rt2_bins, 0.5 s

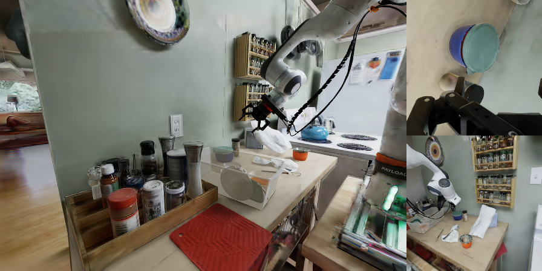R 543 37 193, 57 42 -71, 58 41 70, 88. Camera 32 756 326, 75 -63 -20, -64 -76 -1

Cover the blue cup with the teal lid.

0 128 128 128 128 128 128 1
